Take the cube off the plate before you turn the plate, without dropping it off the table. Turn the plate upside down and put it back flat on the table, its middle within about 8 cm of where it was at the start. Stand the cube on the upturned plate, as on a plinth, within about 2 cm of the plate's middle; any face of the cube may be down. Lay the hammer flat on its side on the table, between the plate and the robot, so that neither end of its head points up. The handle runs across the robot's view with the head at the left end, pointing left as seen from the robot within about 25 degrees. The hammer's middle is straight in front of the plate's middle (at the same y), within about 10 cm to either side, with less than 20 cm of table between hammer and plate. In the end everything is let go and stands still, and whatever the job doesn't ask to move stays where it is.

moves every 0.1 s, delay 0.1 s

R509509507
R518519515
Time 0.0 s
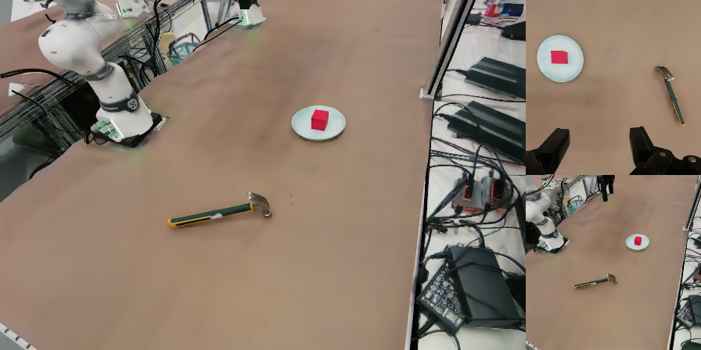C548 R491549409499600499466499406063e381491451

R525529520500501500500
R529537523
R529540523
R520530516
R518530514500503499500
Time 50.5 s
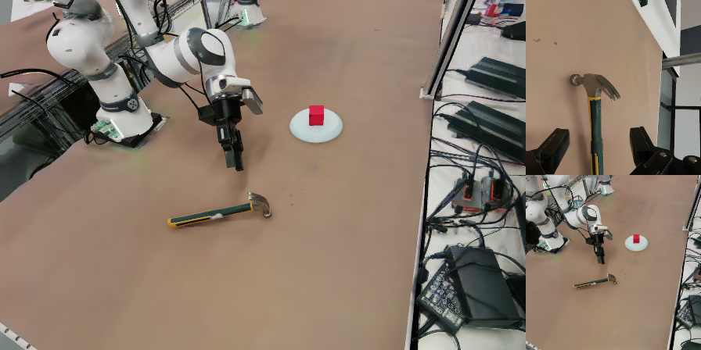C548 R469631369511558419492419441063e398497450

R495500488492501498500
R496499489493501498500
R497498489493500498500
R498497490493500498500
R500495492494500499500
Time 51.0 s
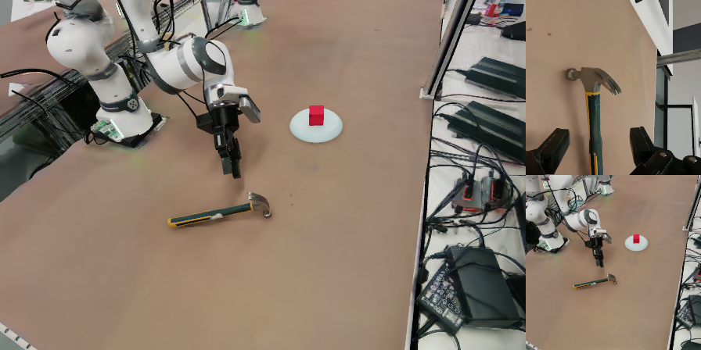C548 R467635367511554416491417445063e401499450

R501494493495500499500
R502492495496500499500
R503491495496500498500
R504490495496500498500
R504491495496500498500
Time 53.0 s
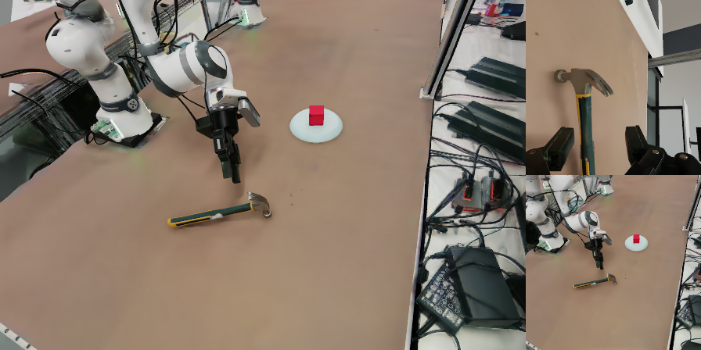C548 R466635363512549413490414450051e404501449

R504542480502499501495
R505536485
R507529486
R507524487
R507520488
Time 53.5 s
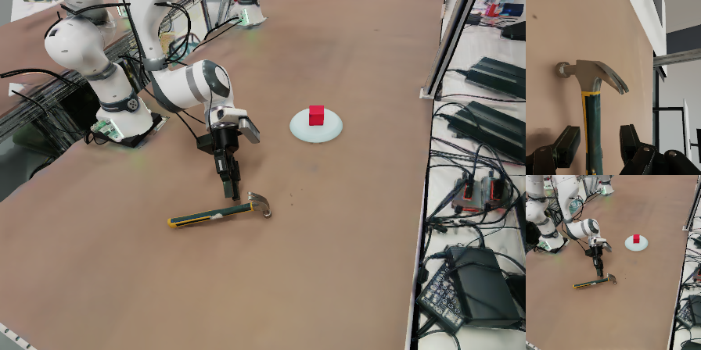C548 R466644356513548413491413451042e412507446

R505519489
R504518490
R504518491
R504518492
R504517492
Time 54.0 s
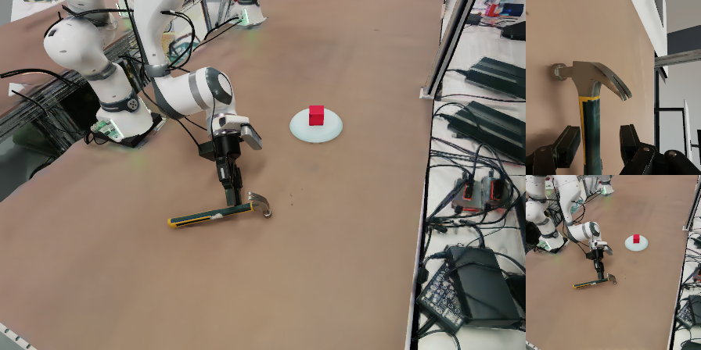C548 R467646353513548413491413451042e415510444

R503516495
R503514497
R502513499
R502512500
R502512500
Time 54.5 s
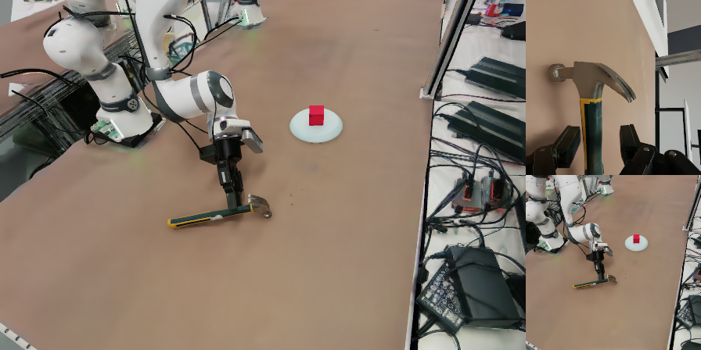C548 R468647351513548413491413451042e416511443

R501512500
R501510500
R500507499
R500504499
hold
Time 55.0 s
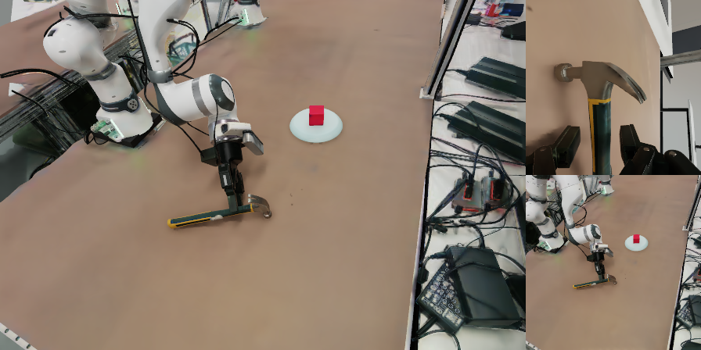C548 R468650351513550414491414449042e418513443

hold
R500498500
R499498500
R499498500
R499498500
R499498501
R500498501
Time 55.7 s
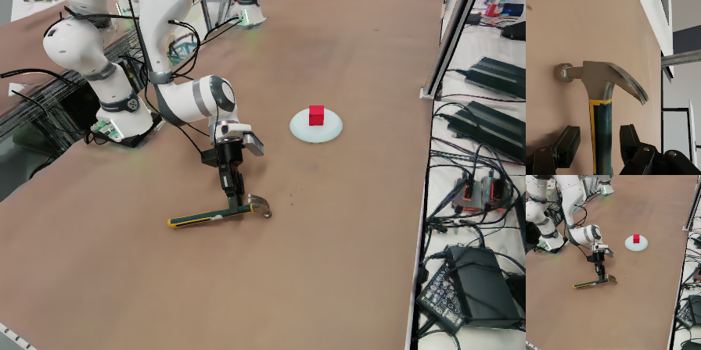C548 R468651351513550414491415449042e418513443

R500498501
R500498501
R500498502500500500460
R500498502500500500460
R500498502500500500460
R500498502499500500467
R500498502499500500473
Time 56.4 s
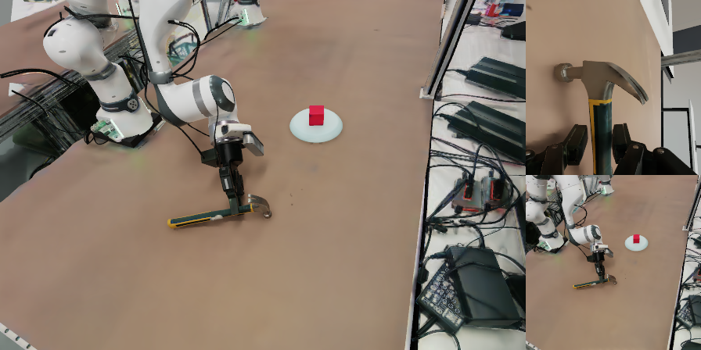C548 R468650350513550414491415449024e418513443

R500499502500500500476
R500498502500500500476
R500498502500500500476
R501489508502498500490
R503479513505495501490
R504473521510490502490
R504467525514486504490
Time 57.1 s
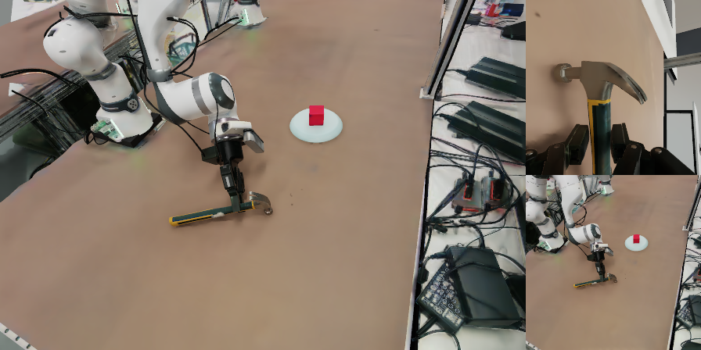C548 R469650354515553417493416445024e416511443

R503465529516484505490
R502466533517483506490
R503470537516484506490
R504474539515484506490
R502479530511488505490
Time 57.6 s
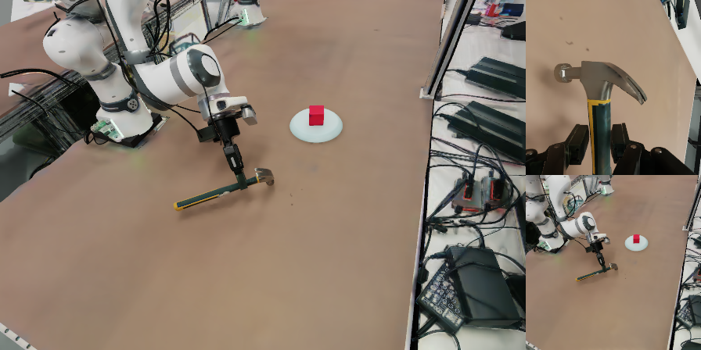C548 R473641370528573437513433427024e402501443

R503482531510489506490
R504485533510490506490
R505486532510490506490
R506486535510490506490
R507486537510489506490
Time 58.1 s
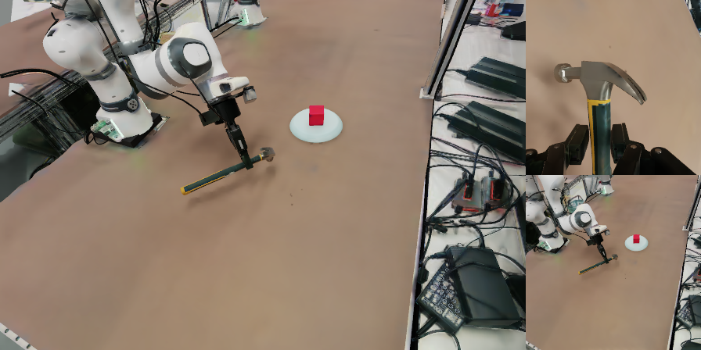C548 R476639384529583452527445421024e395497444

R507486539510489506490
R507488542509488507490
R507489544509488507490
R506490543509488507490
R501490527506492506490
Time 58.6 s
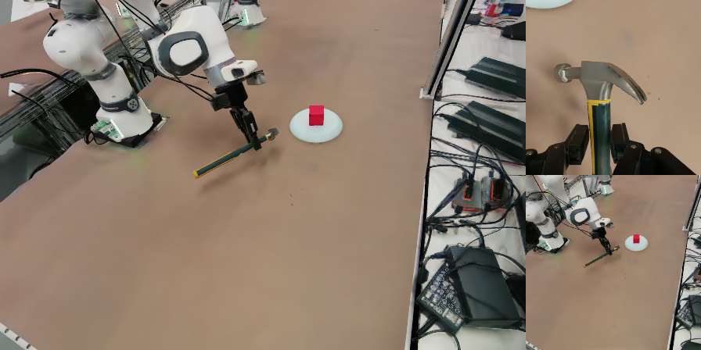C548 R481637402528591468543459419024e390494447

R500491525506493507490
R501492526507492507490
R504493533508491508490
R503493525506493506490
R504494527506492507490
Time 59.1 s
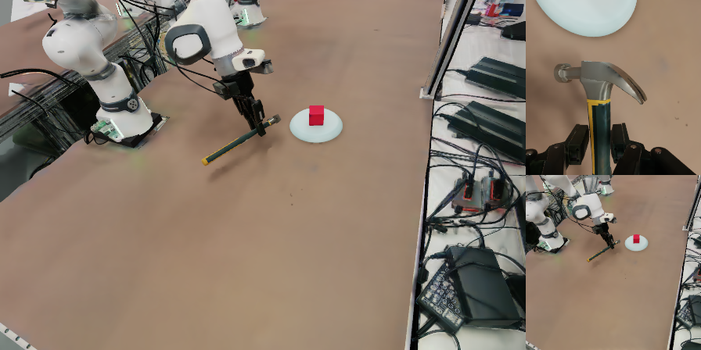C548 R483637418522596482556472422024e388493450

R507494529507492508490
R510495534508491509490
R512494525506493507490
R514495527507493507490
R515498531508492508490
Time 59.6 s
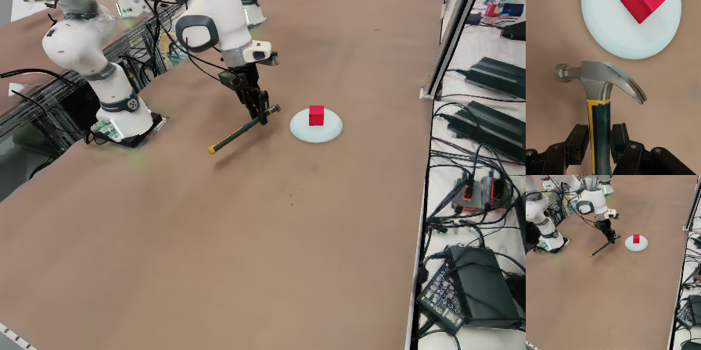C548 R483637430516598490565482426024e388493453

R516501538509491510490
R516502529507493508490
R518505531507493509490
R519508535508492510490
R520509540510491511490
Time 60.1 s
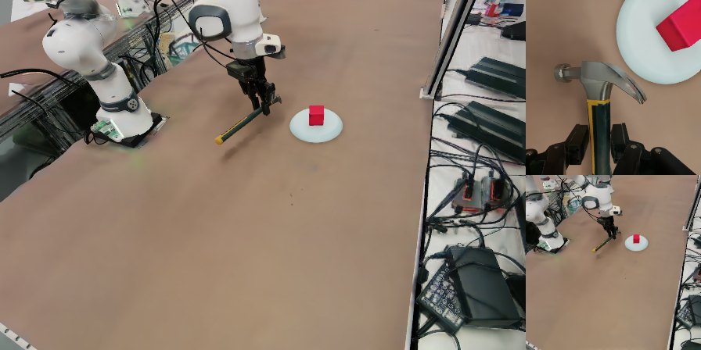C548 R485637443506600498574495433024e392494454

R522511544510489513490
R522513546511489514490
R521513541510490513490
R522516542511489514490
R521518543511488516490
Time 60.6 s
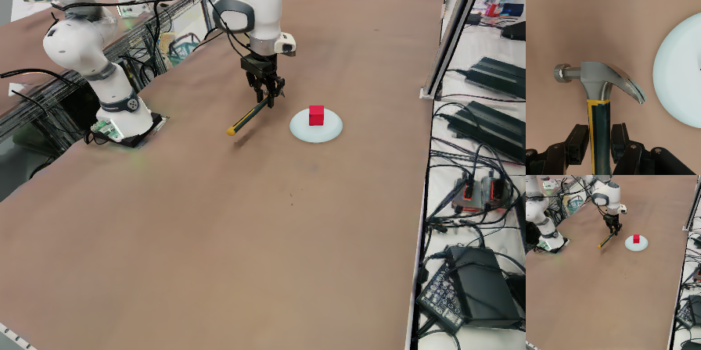C548 R488641458490599506582512444024e401499455

R519516535510491513490
R520518533510491513490
R517519531509491513490
R515515524508494511490
R515516522507496509490
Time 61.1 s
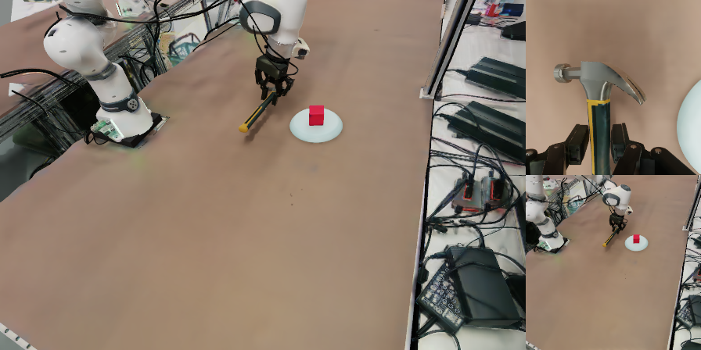C548 R491646469474596511585528456024e414507456

R513516519506497507490
R511515517506498506490
R509511513505499504490
R508509510505499503490
R507508508504500503490
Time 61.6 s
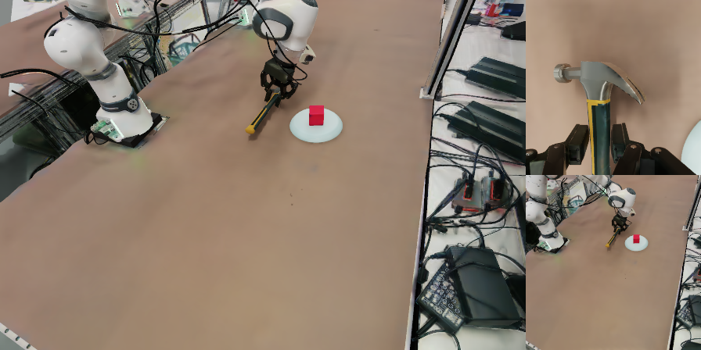C548 R493652474468594512585534460024e421514456

R506508508504500503490
R506509508504500503490
R506510509504500503490
R506510509504500502490
R506508508504500502490
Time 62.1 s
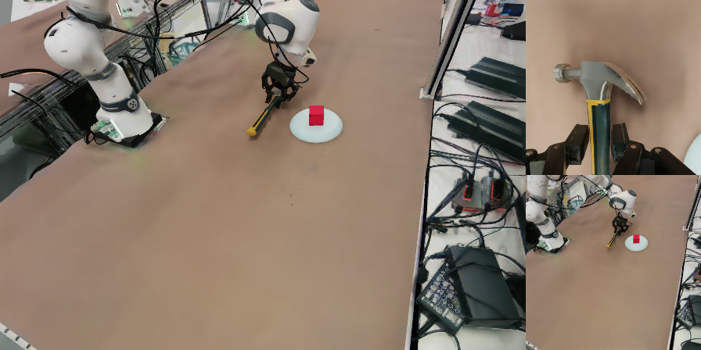C548 R493655476467594512585535461024e423516456

R506505506504500502490
R507503505503501501490
R507502505503501501490
R506502505503501501490
R506502505503501501490
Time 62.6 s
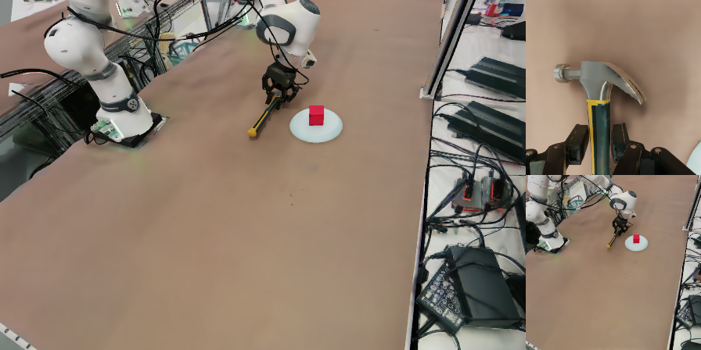C548 R493656476466593513585536461024e424517457

R505502504503501501490
R502501504503501502490
R500500503503500502490
hold
hold
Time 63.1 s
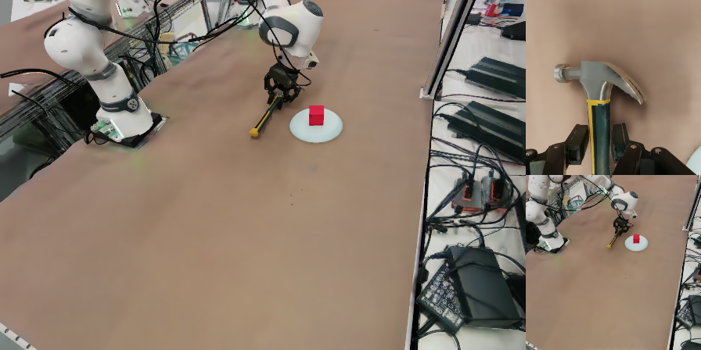C548 R495657477466593515584537462024e425518456

hold
hold
hold
hold
hold
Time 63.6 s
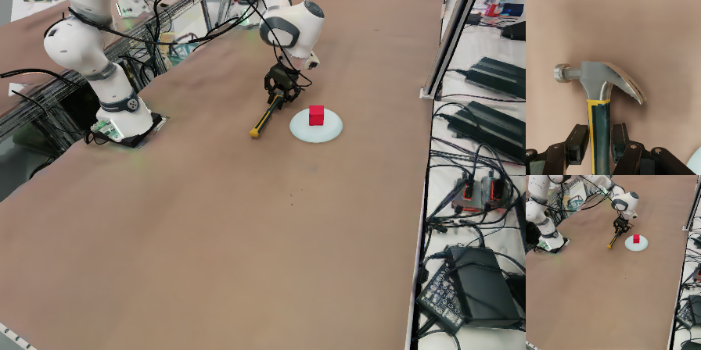C548 R495657477465592516584538462024e425519456

R499499499499500500539
R499499499499500500539
R499499499499500500538
R499500499499500500532
R502491497499500500526
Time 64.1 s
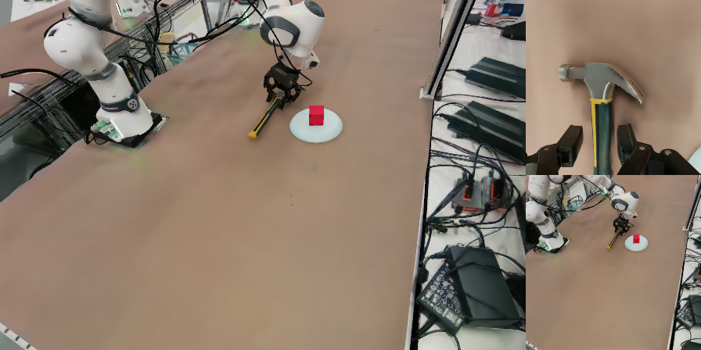C548 R495656478465592516584538462043e425518456

R506481495499500500520
R509468494499500499514
R511460493499501499508
R510450493
R509444493
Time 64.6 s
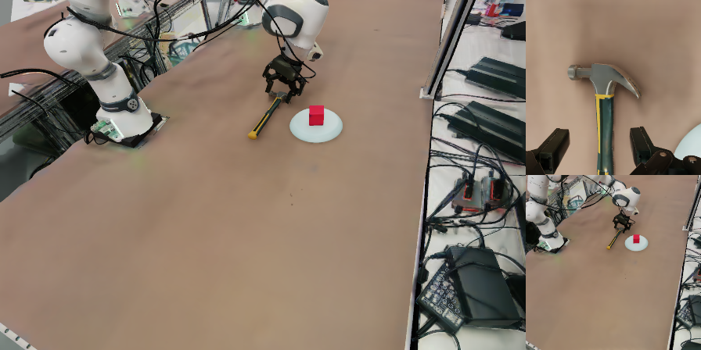C548 R498647476465592516585538463063e423516456

R508444494
R507447496
R505466498
R503484499
hold
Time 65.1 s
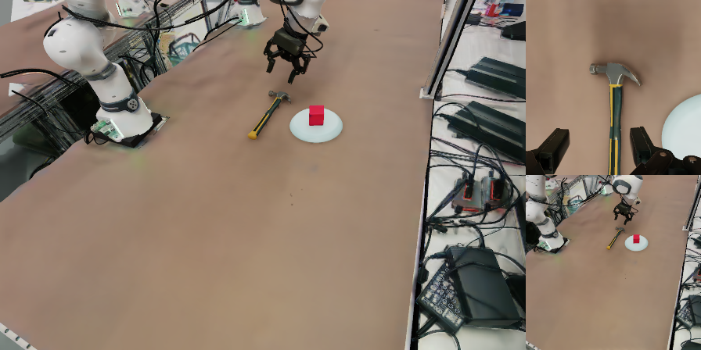C548 R501627474466593515585537463063e417510456

R500505501
R500506501
R500506501
R500505501
R501503500
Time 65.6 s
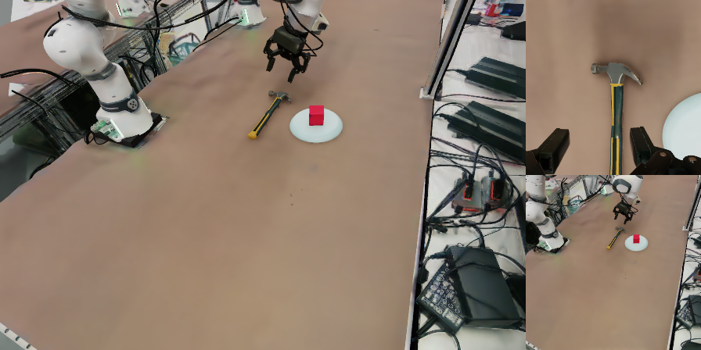C548 R500627474465593515585538463063e417510456

R502502500
R502501500
R503500500
R503500500
R503500500
R503500500
R502500500
